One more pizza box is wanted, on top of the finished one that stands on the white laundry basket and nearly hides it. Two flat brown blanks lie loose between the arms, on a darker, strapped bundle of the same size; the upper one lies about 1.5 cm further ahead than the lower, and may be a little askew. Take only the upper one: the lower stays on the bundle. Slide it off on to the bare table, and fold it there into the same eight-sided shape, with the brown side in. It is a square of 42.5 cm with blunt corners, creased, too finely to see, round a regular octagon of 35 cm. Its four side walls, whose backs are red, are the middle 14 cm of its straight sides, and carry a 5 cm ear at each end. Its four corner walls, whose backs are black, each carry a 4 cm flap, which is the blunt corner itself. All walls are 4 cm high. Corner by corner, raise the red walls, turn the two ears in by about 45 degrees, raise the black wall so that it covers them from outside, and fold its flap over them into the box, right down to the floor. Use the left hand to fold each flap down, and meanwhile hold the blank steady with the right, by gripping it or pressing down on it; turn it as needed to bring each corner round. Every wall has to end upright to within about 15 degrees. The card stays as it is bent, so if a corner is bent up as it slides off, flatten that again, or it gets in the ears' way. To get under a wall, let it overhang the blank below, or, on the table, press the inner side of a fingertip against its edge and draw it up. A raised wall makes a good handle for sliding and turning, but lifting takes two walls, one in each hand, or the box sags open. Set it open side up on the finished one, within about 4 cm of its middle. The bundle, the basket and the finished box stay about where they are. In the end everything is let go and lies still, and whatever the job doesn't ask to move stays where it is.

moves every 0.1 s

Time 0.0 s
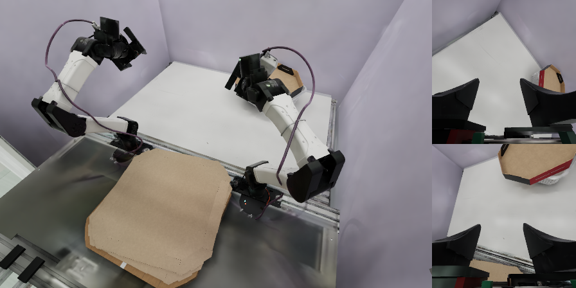C549 R529615414505540592588541477087 L418608463501540592581446522086

R485505498498494499494 L504505493498507503500
R471510495495487497494 L507510485496513506500
R471510495495487497495 L507510485496513506500
R467515494493485495493 L510512480495517508500
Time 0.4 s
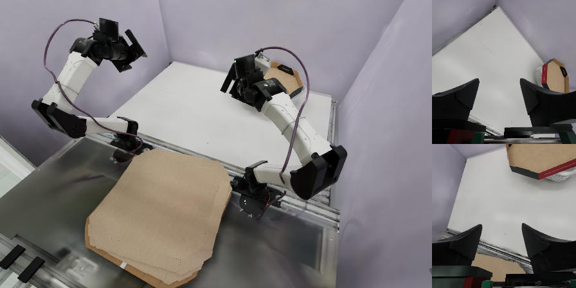C549 R522617413497543590591539484081 L419610461506543590585450518086

R466517493492484494494 L512514478495520509500
R470513493493486495500 L510512481495518508500
R469515490492485494494 L511513478495520508500
R468515488492485493494 L512515477495522509500
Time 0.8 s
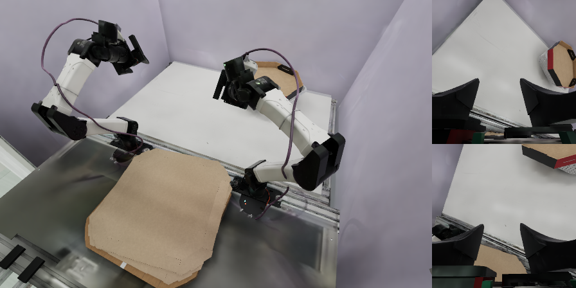C549 R513623411487551585594533494073 L421614456516549586590457507086

R473509489494487495495 L511511480496519507500
R471510487494486494493 L512512478496520508500
R471510486493485493493 L513513476495521509500
R475505487495487495495 L511511480496518507500
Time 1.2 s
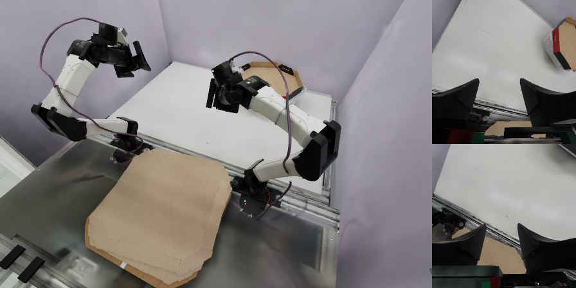C549 R504630406480560577597525506065 L424618451525555580593464495086

R473507485494486494493 L512511477496521508500
R473508482494485493494 L512512476495522508500
R476504484496487495495 L511509478496519507500
R475505481495486494493 L513510476496521507500
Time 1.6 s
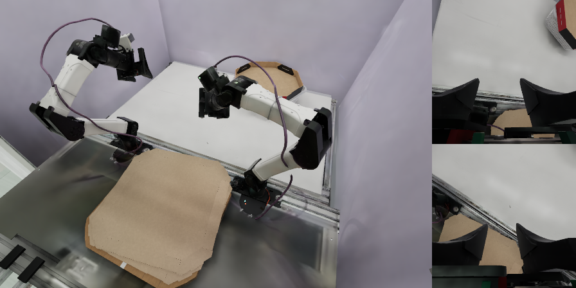C549 R496636401475569568597518517058 L426622445533562571594471481086

R475508480494485493494 L514511474495523508500
R479504483496488494500 L511508480496519506500
R479507480495487493493 L510510478495520507500
R480508477494486492493 L511512477495521508500
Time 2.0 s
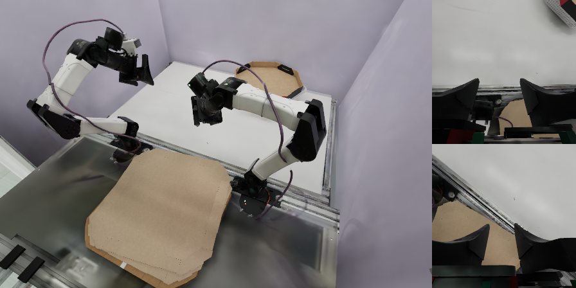C549 R491641396473575561595512527052 L428625440539567563592476469086

R483504481496488494495 L510509480496518506500
R482508478495487492494 L511511478495520507500
R483510475494486491494 L510513478494519508500
R486505479496488493495 L508511482495516507500
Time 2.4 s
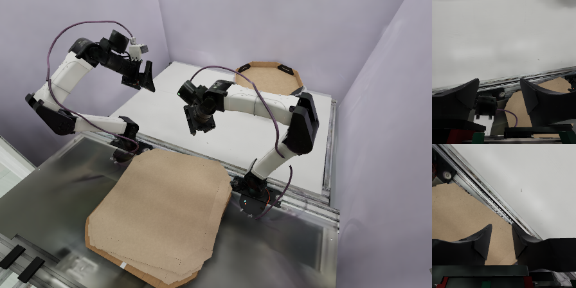C549 R485647388473582551591505541042 L432628434546573551585480451086

R486508476495487491493 L509513479494518508500
R487510473495486490494 L508515479494519509500
R485513467493483487490 L510518473493523511500
R486516464493482486493 L511520471492525512500
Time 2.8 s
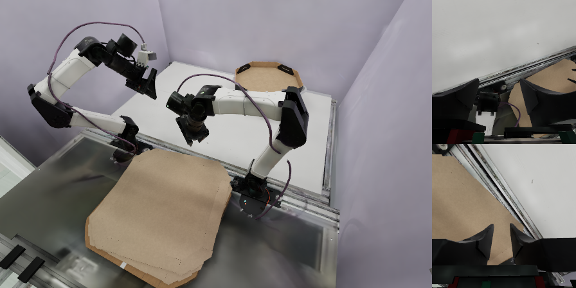C549 R481653379476588542584497554033 L435632427548579537575484436086

R491516463493482485489 L510520471492524512500
R493515462494482485493 L508520472492523512500
R496515462494483484490 L508519471492524512500
R498514463494483483494 L508519470492525512500
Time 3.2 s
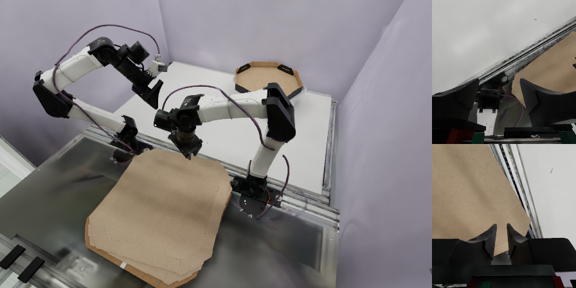C549 R478660368485593532572488569021 L439638420545587520560487421086

R502514463495483482490 L509518469491525511500
R505514462495483482493 L508518469491525511500
R508513463496483481491 L508518469491525511500
R510512464496484481495 L508517468491526511500
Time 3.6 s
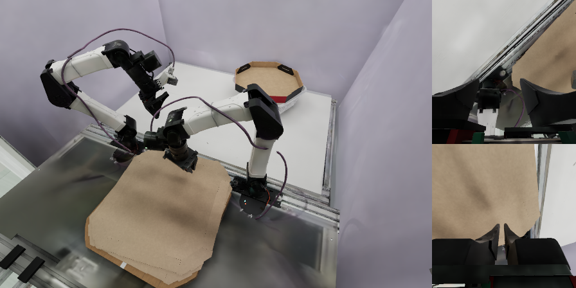C549 R479667356497596526555480581009 L442644412536593504542488410086

R512510466497484480490 L508517467490526511500
R514509467498484480494 L508517468490526510500
R512504478498489485500 L508516468490526509500
R509498488499494491500 L509515468490526509500
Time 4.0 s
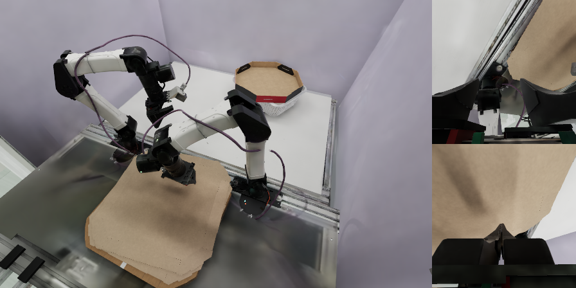C549 R481672346509596525539474588000 L444650405521597489521485403086

R506493498499498496500 L511515467489526508500
R504491500 L511514467489526508500
R503492500 L511512469489525507500
R503492500 L510509472490522505500
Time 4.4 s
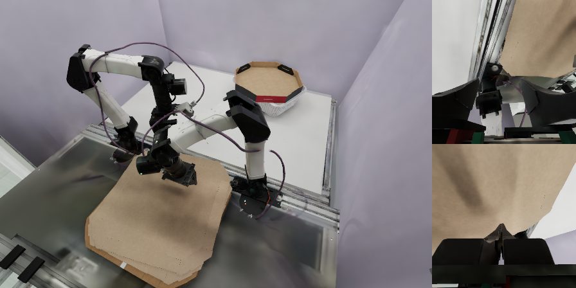C549 R482672346510596524537473589000 L447655398506598480503480402086

R502492500 L509505475490519503500
R501494500 L508500481492513500500
R501497500 L507497483492512499500
L507496484493510499500
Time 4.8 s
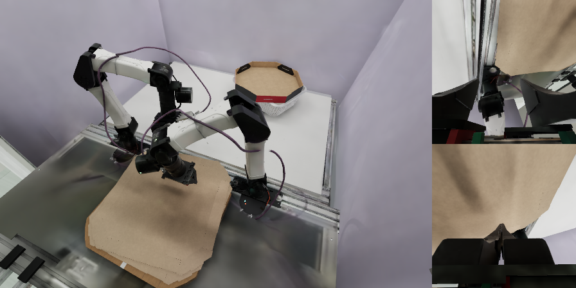C549 R482670346512596524536473589000 L448659394497597475492475404086

L507496483493511500500
L507497483493510501500
L507497483493510501500
L506497484493510501500
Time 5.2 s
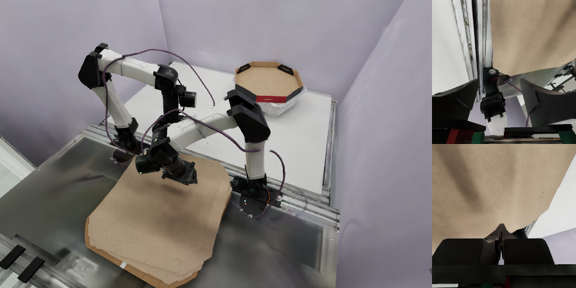C549 R483670346512596524536473589000 L450661391491596473484472405086

L505495485493508500500
L503494488494506499500
L503493490494504498500
L502492490495503498500
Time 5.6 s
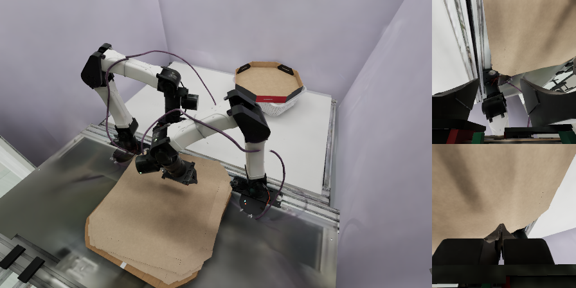C549 R483670346512596524536473589000 L450661390489595472481470407086

L502492490495503498500
L502492491495503499500
L501493492496502499500
L500495495497501500500
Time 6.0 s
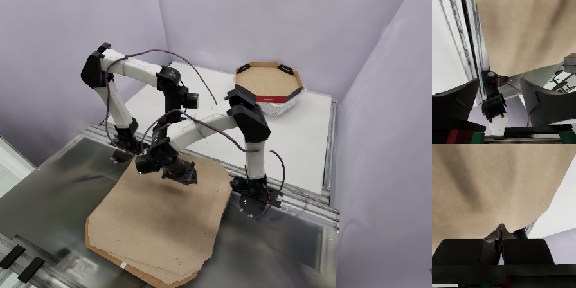C549 R483670346512596524536473589000 L451660388491594468478467408086

L497498497
L497499499
L497499500
L498499501
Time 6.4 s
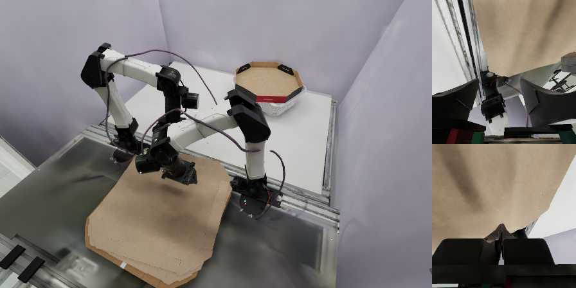C549 R482670346511596524536473589000 L451660388491594467478466409086

hold
hold
hold
hold
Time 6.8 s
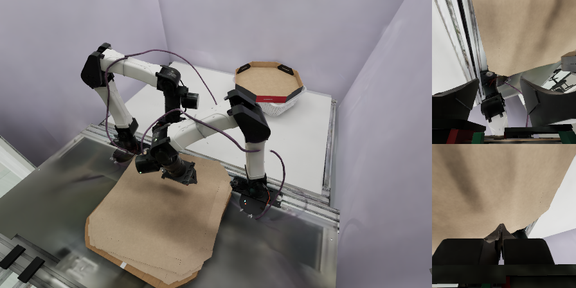C549 R482670346511596524536473589000 L451659388490594467478466409086

hold
R499506500 L514506498498500500495
R496513499 L528511494496500501495
R495516499 L534513493495500501500
R498517499 L541516491493500500500
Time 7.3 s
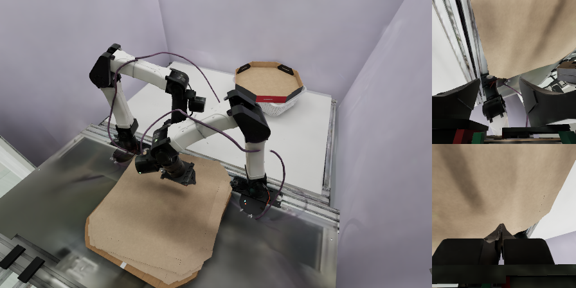C549 R481671346509597524537474589000 L455661386486593466479464409082

R500518499 L544515491492500498500
R502517500501500497500 L543513491492499498500
R502517500501500496500 L534519494492499498493
R502516500501500496500 L523522496491498499493
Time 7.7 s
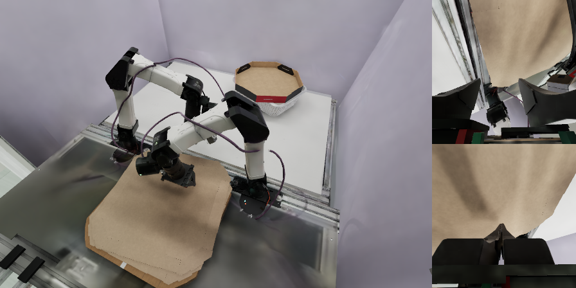C549 R481674346509597524537475589000 L467667383484590460479457412078

R502515500501500497500 L515523498491499499495
R502514501501500497500 L512522498492499499500
R503511501501501497500 L508518499494499499500
R502511501501501497500 L503516497496499499495
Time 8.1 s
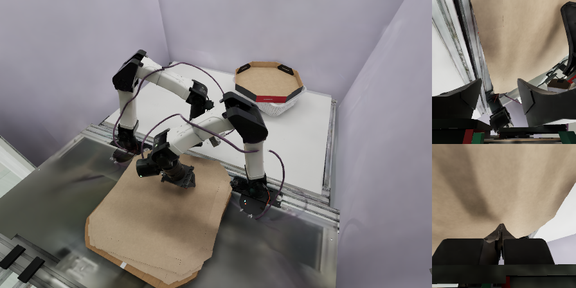C549 R480676346509597524537475589000 L470671383484588455479452415075

R503511501501500497500 L500514496497499499495
R503512501501500496500 L499515496
R504512501501500496500 L499514496
R503512501501500496500 L499514495
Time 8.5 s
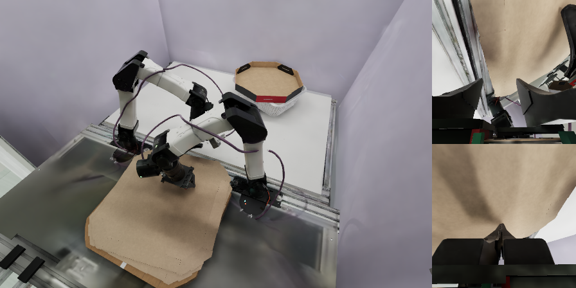C549 R480677346509597524537475589000 L470674382486587454478452415071

R504512500501500496500 L498515494
R504512501501500496500 L497514493
R504511501501500496500 L497511494
R504510501501501496500 L498509496499498502500
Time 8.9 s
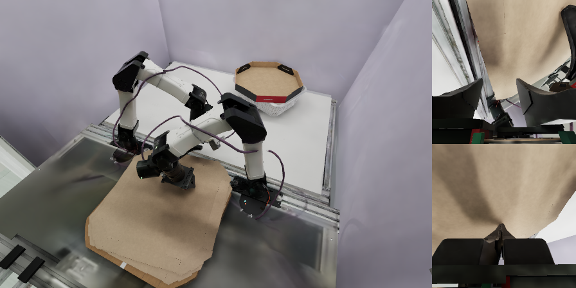C549 R480678346509597524537475589000 L470676381486588454477452416071

R504508501501500497500 L498507497499497502500
R504508501501500496500 L497507497499497502500
R504508501501500496500 L498507497499497502500
R504507501501500497500 L498505498
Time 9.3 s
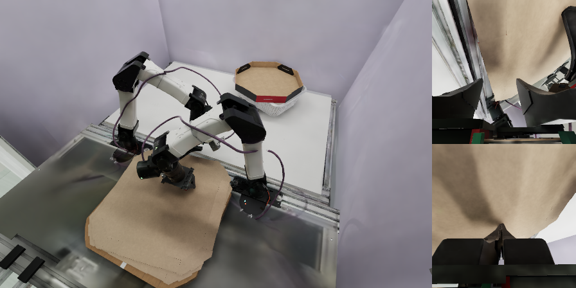C549 R480678346509597524537474589000 L470677381486587453479451415071

R504506501 L499503499
R503506501 L500502499
R504506501
R504506501
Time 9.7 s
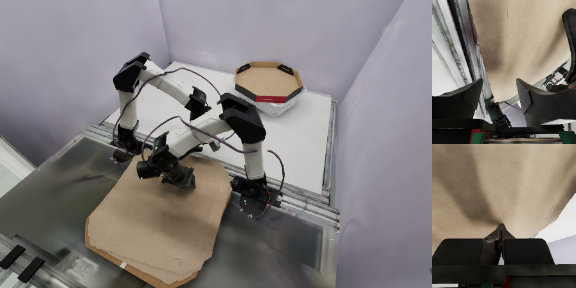C549 R480678346509597524537474589000 L470677380486587452481451415071

R503506501
R503506501
R504506501
R504506501501501497500
R503506501501501497500
R502505501 L497505499
R501505500 L494510497
R501505500 L494509494500501500492
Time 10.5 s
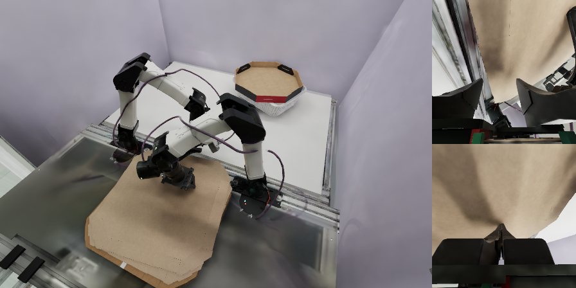C549 R480678346509597524537474589000 L469679380485587452481450415071

R501505500 L497505492500501499492
R501505501 L503493494500500497490
R501505501 L504485498500500498495
R501505500 L503477501500499498491
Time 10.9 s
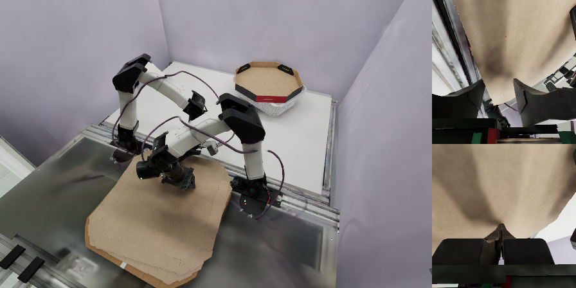C549 R480678346510597524537474589000 L467680379484587453480450415058

R501505500 L504470502500499498494
R501505500 L504471501500499497483
R501505500 L503473500500499497487
R501505501 L502478499499499497476
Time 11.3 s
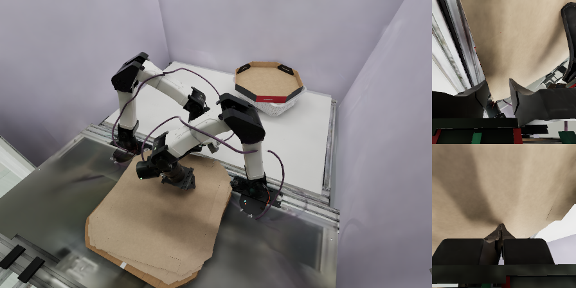C549 R480678346510597524537474589000 L468676379484587454480451415040

R501505501 L502482497499499497485
R501505501 L502488497499499497477
R501505500 L503492498499500497487
R501505500 L502496497499500497488
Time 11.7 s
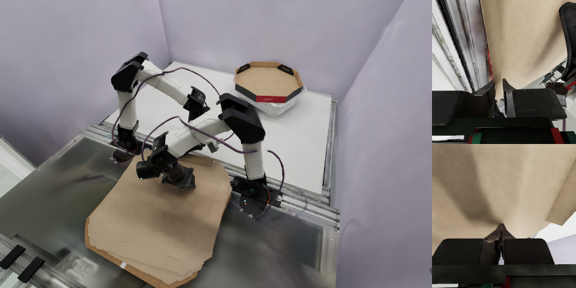C549 R480678346510597524537474589000 L468676379484587453481451415015

R501505500 L502499496499500497500
R501505501 L501501496
R501505501 L501503495
R501505501 L502502496
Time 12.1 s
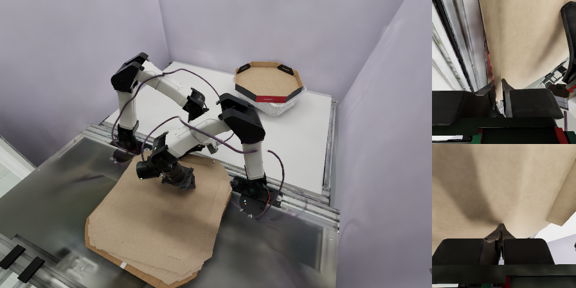C549 R480678346510597524537474589000 L467677378484587453481451415012

R501505500 L503501497
R501505500 L503499498
R501505501 L503499501500500498488
R501505501 L503500503500500498488
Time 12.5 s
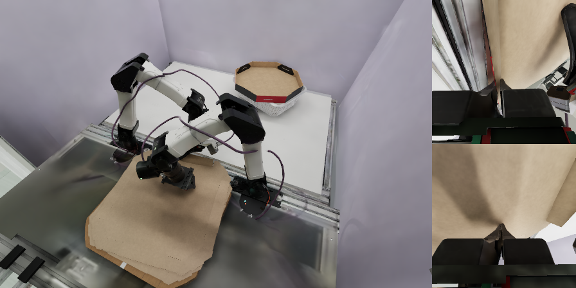C549 R480678346510597524537474589000 L468678377484586452481450416004

R501505501 L502500502500500498494
R501505500 L503501504
R501505500 L503501504
R501505501 L503501504
R501505501 L503501504
R501505500 L503501504
R501505500 L503501504
R501505501 L503501504
R501505501 L503501504
R501505501 L502501503
R501505500 L502501503
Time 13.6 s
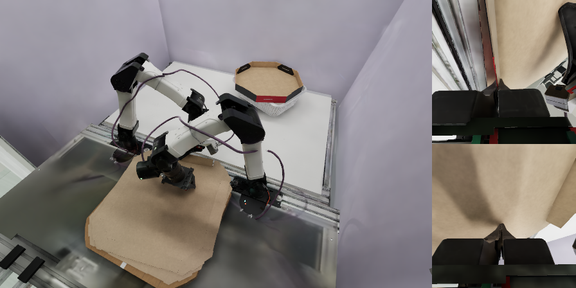C549 R480678346510597524537474589000 L467678377484586452480449416001

R501505500 L502501503
R501505500 L502501503
R501505501 L502501503
R501505501 L502501503
R501505501 L502501502
R501505500 L502500502
R501505500 L502500502
R501505501 L502500502
R501505501 L502500501
R501505501 L502500501
R501504500 L502500502
R501505500 L502500502
R501505501 L502500501
R501505501
R501505501 L502500501
R501489500 L501500501
R501475500
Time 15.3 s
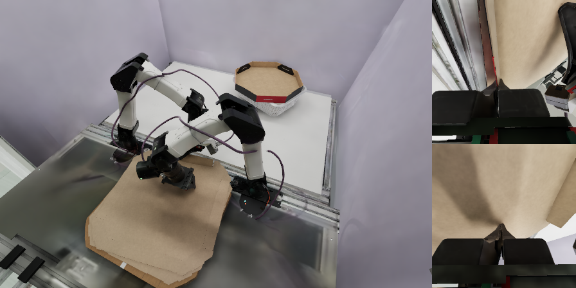C549 R481678346511596524537474589000 L468678377485586452480450416001

R501475500
R498463500 L502493504
R500456501 L502487508
R500461501 L502487507
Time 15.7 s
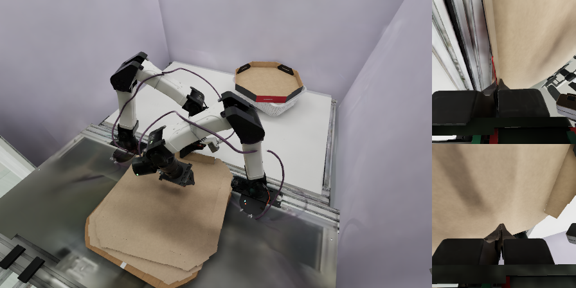C549 R480671346512596524536473589000 L470677381488588455480453414001

R502471501 L503487510502502501500
R505482501 L502489510505504501500
R504486501 L506488518508506500500
R501487501 L509490526510506500500
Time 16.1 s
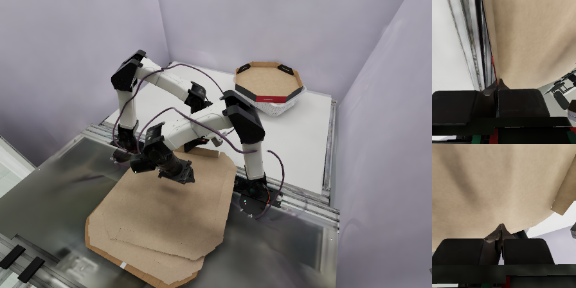C549 R481668346514596524536472589000 L474676386492592463478462410001

R500487500500501503500 L510492533510506502500
R498488500500501503500 L510495536510506503500
R497491500500500503500 L505496528507506504500
R498496500 L504496527507507504500
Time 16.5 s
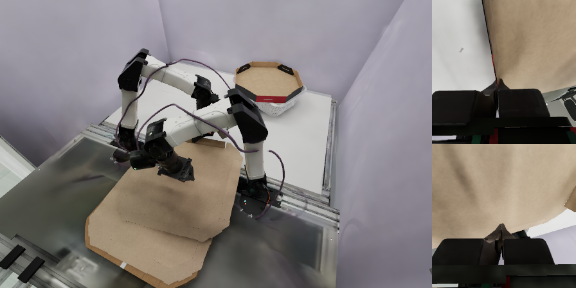C549 R480665346512596524537473589000 L481674400496598478475478406001

L505495527507508503500
L505495523505507504500
R495503512499505503514 L504496527508506504500
R490505522498511506508 L503497530511506504500
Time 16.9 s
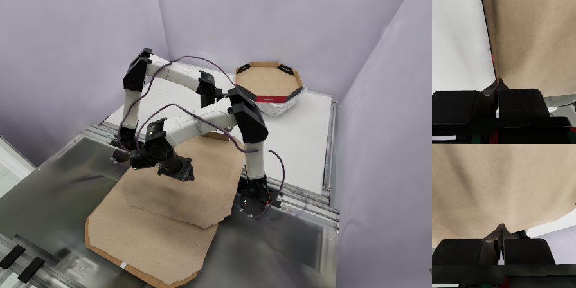C549 R480664346512596524538473589006 L486674411499600491472491405001

R488506524498512507507 L501498525510506505500
R485507530498514509504 L502498527512506504500
R485509531498514510506 L504499530514506504500
R486509528498513510505 L503499526512505504500
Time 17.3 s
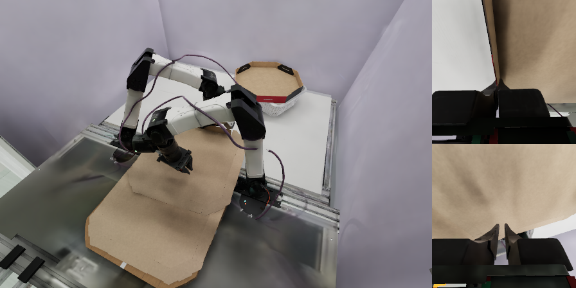C549 R477665355509597522551476583013 L489673421499600504469504405001

R488509530497514510506 L507500529509505504500
R489509530497513510506 L510501532507505504500
R491509527497512509505 L509501529504505504500
R492509532498513510508 L508502531504505505500
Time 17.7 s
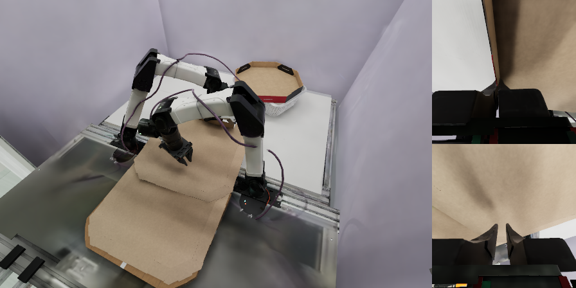C549 R474666367504598520567482572020 L493673434500598518467517407001

R492509534499513511507 L508502531503506505500
R493508532499512511505 L507503527502506505500
R494507535500512511507 L502505530503504506500
R495507537500512512507 L497506532503503506500
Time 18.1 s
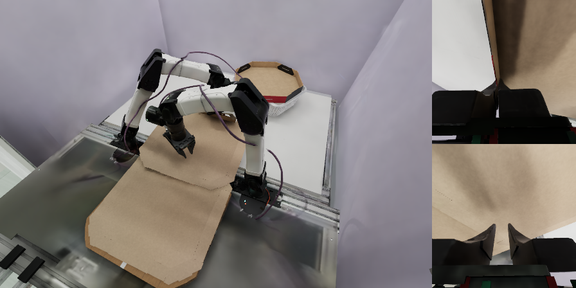C549 R474666378498598521578488561029 L496673446499597525466523409001

R496507535500512511505 L497506529503502505500
R499506539501512511508 L497505532503502505500
R500505540502512512507 L499505534504502504500
R500505537502511511505 L500505531503502504500
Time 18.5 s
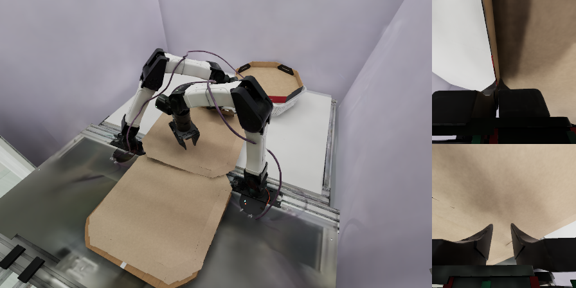C549 R475667390494597523587494548038 L495674459497595531468529410001

R503504539503512512507 L495507532502502504500
R504503541504511512507 L491507532500502504500
R505503540504511511505 L489507529499502503500
R507501542505511511508 L486508530498502503500
